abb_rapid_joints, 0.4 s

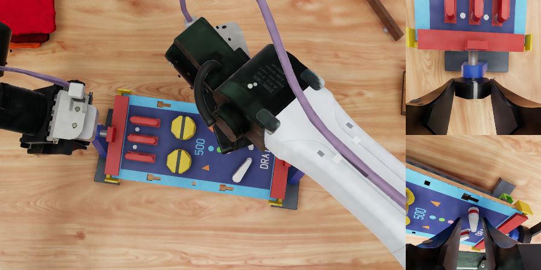R joints 42 114 103 -68 12 21, 308 -57 134, 28 -3 -96, 33 -93 12, 28. L joints -5 100 74 -62 45 94, 316 183 110, -4 -70 -71, -99 13 -7, 46. Camera 148 -1 755, 24 0 -97, 0 -100 0
T_ROB_R: MoveAbsJ [42.2,114.3,102.9,-68.1,12.1,20.7], vmax, fine, tool0;
T_ROB_R: g_MoveTo 28.0;
T_ROB_L: MoveAbsJ [-4.9,99.8,73.7,-61.7,45.1,94.0], vmax, fine, tool0;
T_ROB_L: g_MoveTo 46.3;

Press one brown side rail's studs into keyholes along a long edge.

T_ROB_R: MoveAbsJ [42.8,113.6,109.5,-74.0,13.3,21.3], vmax, fine, tool0;
T_ROB_R: g_MoveTo 28.9;
T_ROB_L: g_MoveTo 0.3;
